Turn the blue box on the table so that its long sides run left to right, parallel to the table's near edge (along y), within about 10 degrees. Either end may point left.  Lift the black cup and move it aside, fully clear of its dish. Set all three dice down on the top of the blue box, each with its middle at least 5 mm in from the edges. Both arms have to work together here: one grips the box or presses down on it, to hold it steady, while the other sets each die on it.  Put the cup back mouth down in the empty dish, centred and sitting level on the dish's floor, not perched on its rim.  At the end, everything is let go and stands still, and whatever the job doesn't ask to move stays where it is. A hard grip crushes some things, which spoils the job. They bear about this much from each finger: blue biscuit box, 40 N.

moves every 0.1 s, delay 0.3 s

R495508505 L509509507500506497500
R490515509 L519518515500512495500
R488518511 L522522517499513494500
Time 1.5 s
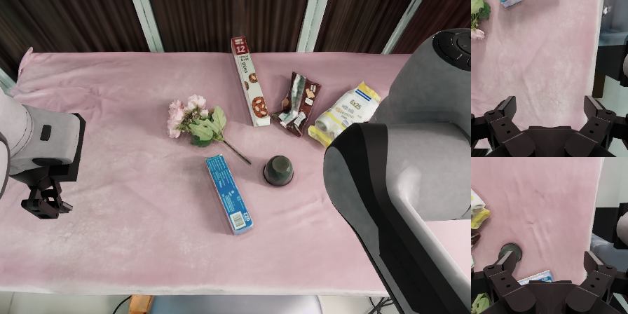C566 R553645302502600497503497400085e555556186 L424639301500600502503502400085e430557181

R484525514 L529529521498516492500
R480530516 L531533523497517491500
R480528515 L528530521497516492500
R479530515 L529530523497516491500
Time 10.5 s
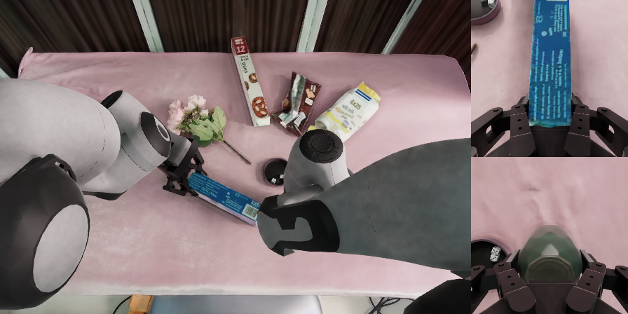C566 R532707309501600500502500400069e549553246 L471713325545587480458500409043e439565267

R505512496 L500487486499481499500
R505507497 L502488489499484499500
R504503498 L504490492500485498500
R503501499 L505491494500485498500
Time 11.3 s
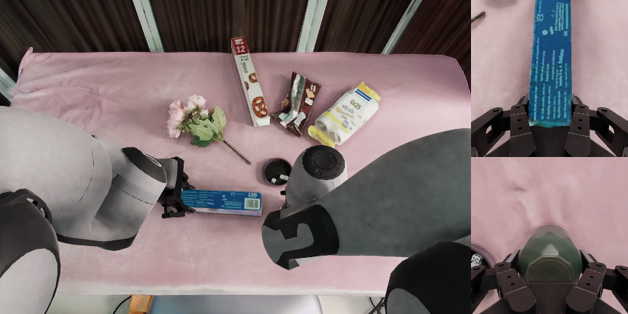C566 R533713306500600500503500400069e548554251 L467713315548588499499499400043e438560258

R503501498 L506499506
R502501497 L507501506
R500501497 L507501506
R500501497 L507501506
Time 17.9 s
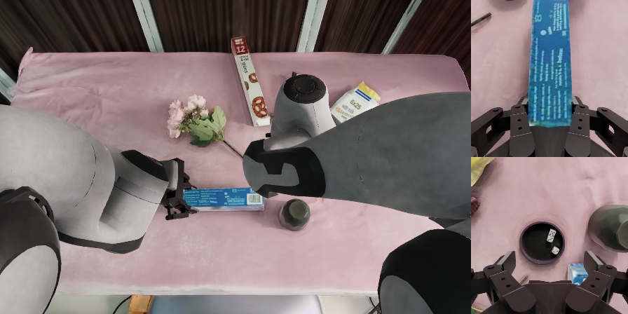C566 R526699333501600499504499400083e548556254 L468714315550586502503500400043e438560259

R489521518495472500500
R489521519495471500500
R491516515496478500500
R493515514496480500500
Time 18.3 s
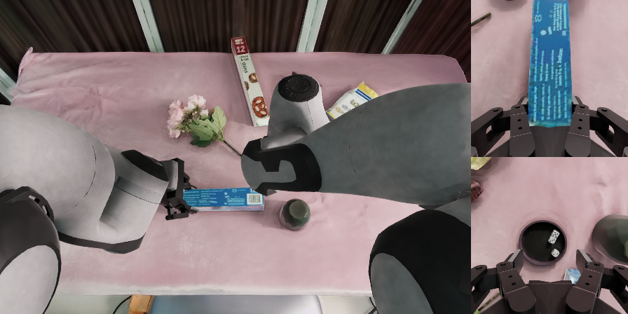C566 R525703334502600497523496403066e547558258 L468714315550586502503500400043e438560259

R494513512497481500500
R494511511497482500500
R495509509497485501500
R495508507498488501500
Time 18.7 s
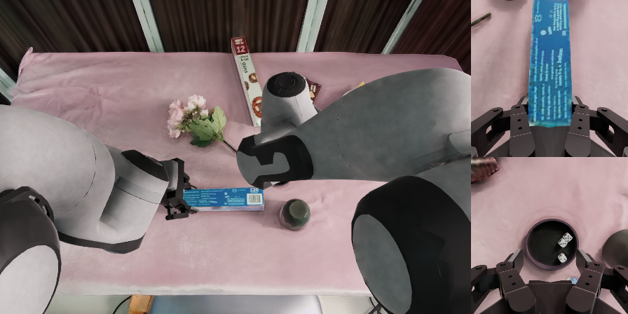C566 R523708337505600494542493410066e547562265 L468714315550586502503500400043e438560259

R496508506498490501500
R497508506498490501500
R497509506498490501500
R497507506499492501500
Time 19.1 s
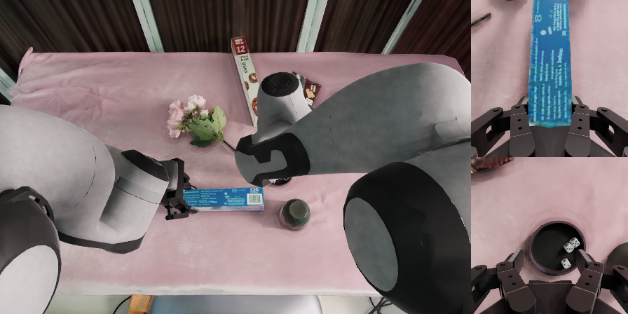C566 R523711338506600493553490416066e546564268 L468714315550586502503500400043e438560259

R497505505499494501500
R497502505499495501500
R496500506500496501500
R496499506500497502500
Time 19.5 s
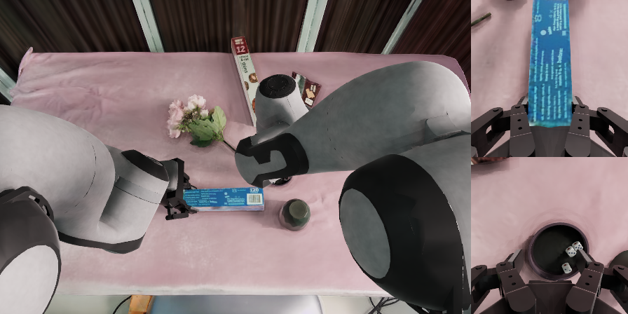C566 R523714338507599492558489419066e546565270 L468714315550586502503500400043e438560259

R496498505500497502500
R497499504500497502500
R498499502
hold
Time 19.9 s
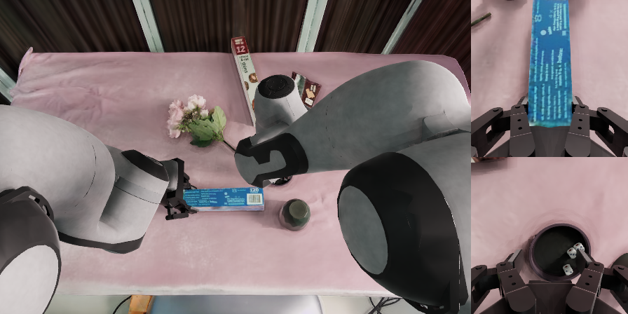C566 R522714339508599492559489420066e546566271 L468714315550586502503500400043e438560259

hold
hold
hold
hold
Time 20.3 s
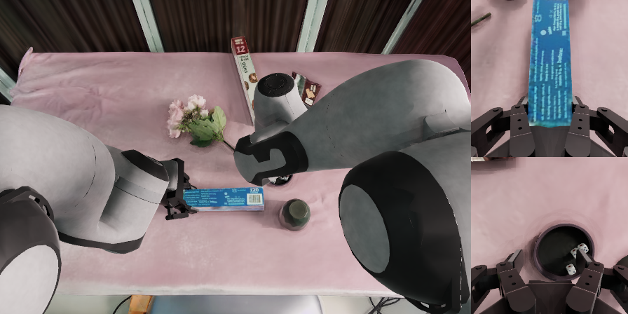C566 R522714340507599492562490422066e546566271 L468714315550586502503500400043e438560259

hold
hold
hold
hold
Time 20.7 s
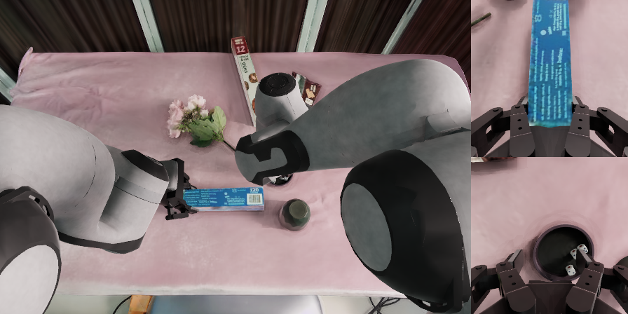C566 R522714340506599492561490422066e547566271 L468714315550586502503500400043e438560259

hold
R500502500
R500504500
R500506500
R500507500
R500506501
R500504502
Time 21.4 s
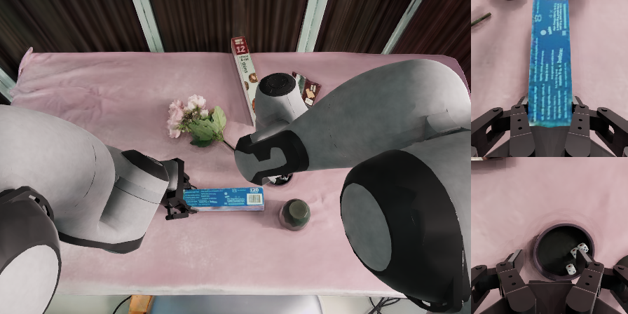C566 R522714340506599492561490422066e547566271 L468714315550586502503500400043e438560260

R500503503
R500502503
R500502503
R500502503
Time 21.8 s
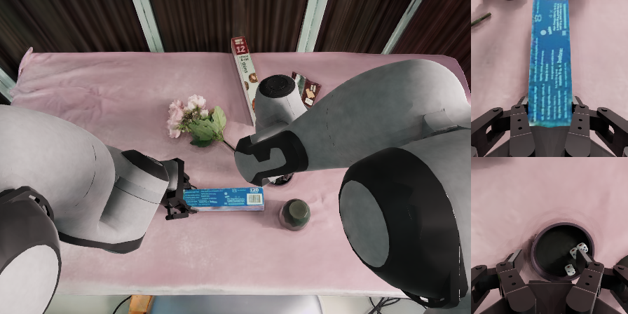C566 R522715339506599491561489422066e547567272 L468714315550586502503500400043e438560260

R500502502
R500502502
R500502501
hold
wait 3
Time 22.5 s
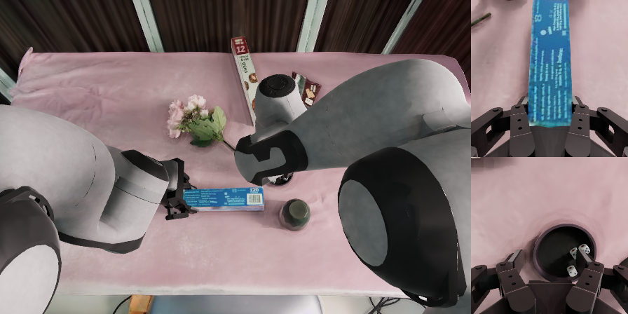C566 R522715340506599492561490422066e547567272 L468714315550586502503500400043e438560260

hold
hold
R500500500500501499493
R500499500500501499493
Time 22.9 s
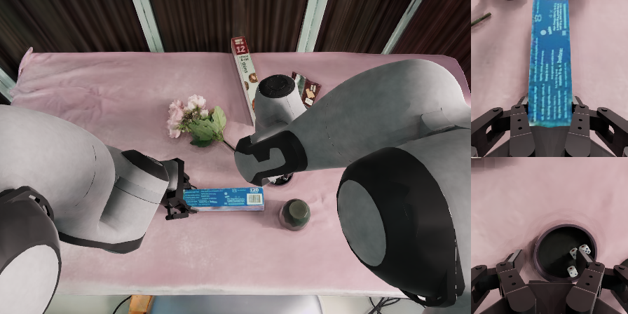C566 R522716340506599492562490422066e546567272 L468714315550586502503500400043e438560260

R500498500500501499488
R499496501500501500493
R499495501499501500488
R499494501499501500493
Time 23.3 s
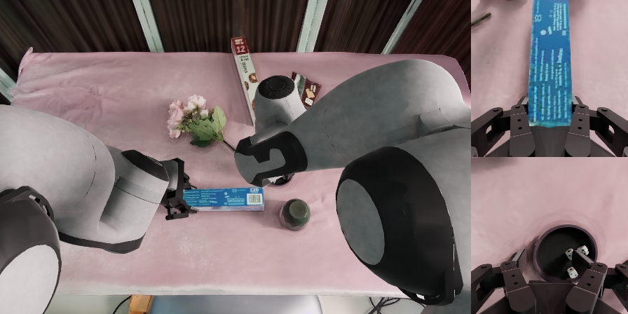C566 R522716340506599492562490422058e546567272 L468714315550586502503500400043e438560260

R499494501499501500488
R499494501499501500493
R499493499499501500495
R499493498
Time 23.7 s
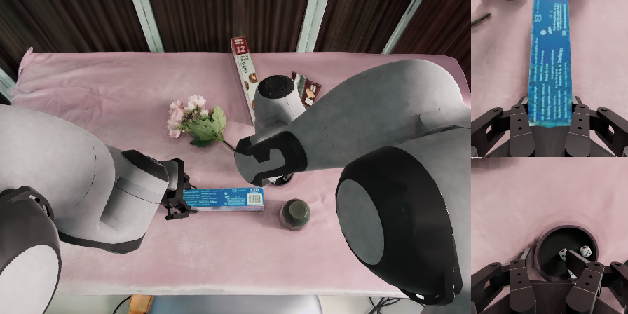C566 R522716340506599492562490422044e546567272 L468714315550586502503500400043e438560260

R500488496
R500483495
R500476495
R500470494
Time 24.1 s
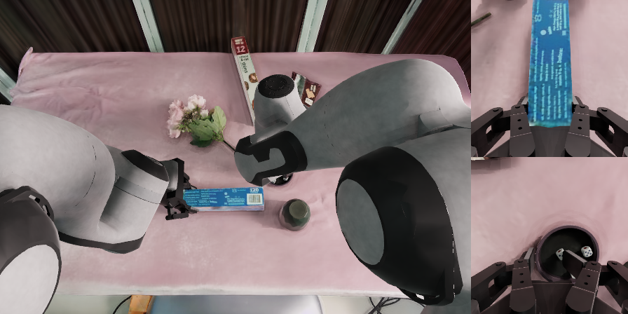C566 R521716341506600493562490422038e546567272 L468714315550586502503500400043e438560260

R498462487500501501500
R496456478502501503500
R496460472502501504500
R497466471502500504500
R500474473502499503500
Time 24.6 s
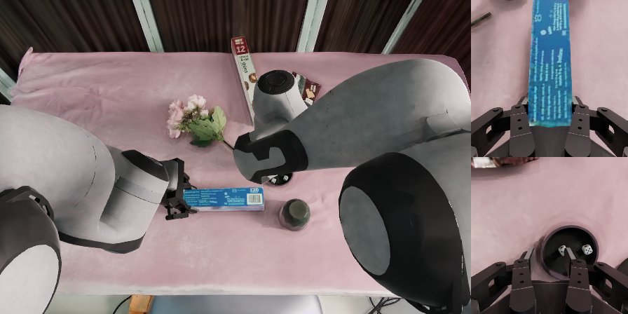C566 R521711342506600495561492421038e546565270 L468714315550586502503500400043e438560260

R501480477502499503500
R501484479501499503500
R501485481501499503500
R501485482501499503500
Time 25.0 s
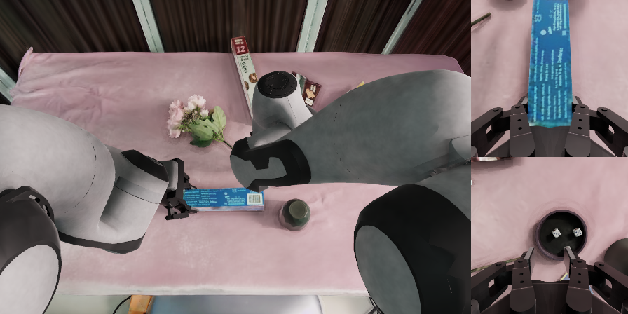C566 R518705337504600498561496421038e547560262 L468714315550586502503500400043e438560260

R501486484501499503500
R502487487
R503488489
R504488491
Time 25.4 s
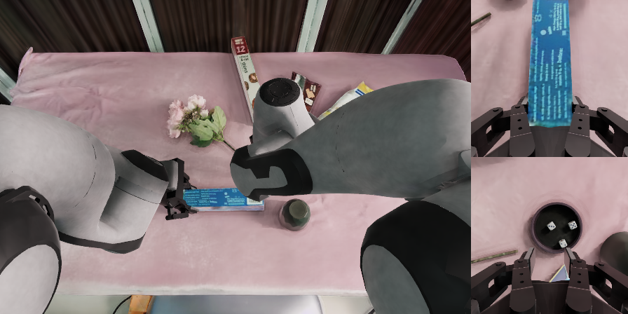C566 R517704334502600499561498420038e547559259 L468714315550586502503500400043e438560260

R503489492
R503489492
R503490493
R503492494
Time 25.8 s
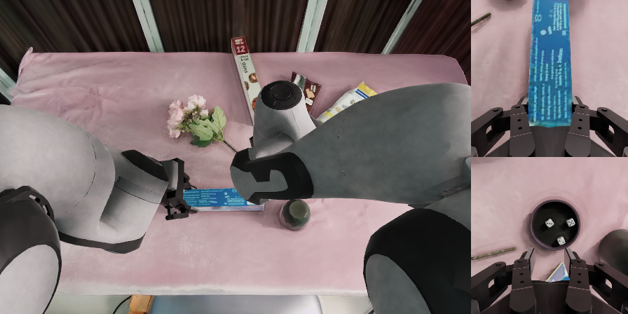C566 R517703333501600500561499420038e547558258 L468714315550586502503500400043e438560260

R502495496
R501499497
hold
R500502499
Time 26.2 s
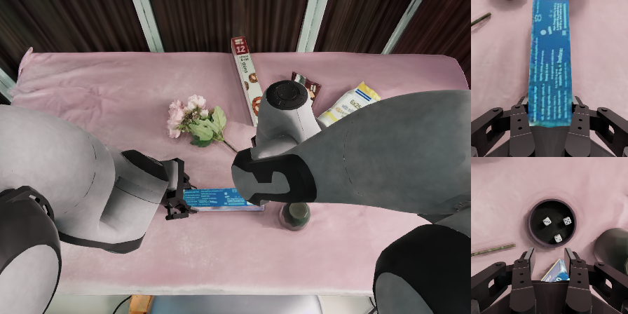C566 R518700331499600500561501421038e547556255 L468714315550586502503500400043e438560260

R500502500
R499502501
R499501502
R499501502
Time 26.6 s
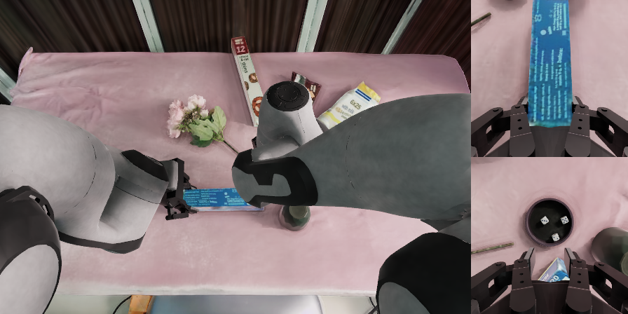C566 R518700330500600500561500421038e547556254 L468714315550586502503500400043e438560260

R499501503
R499501503
R499501503
R499502502
R499502502
R499502501
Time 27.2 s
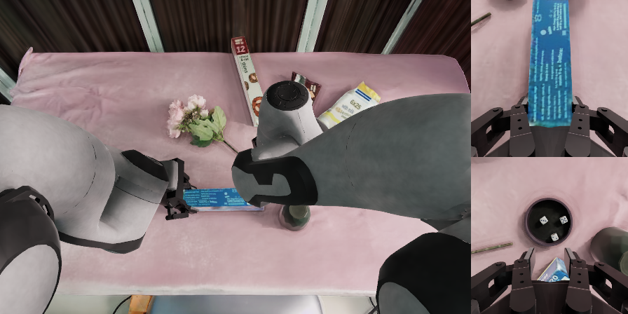C566 R518700330500600500561500421038e547556254 L468714315550586502503500400043e438560260

R499502501
hold
hold
hold
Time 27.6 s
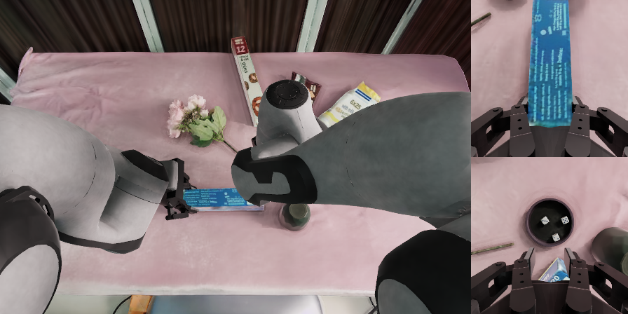C566 R518700331500600499561500421038e547556254 L468714315550586502503500400043e438560260

hold
hold
R505504505501493500485
R510508511501486500485
R515513516501480500489
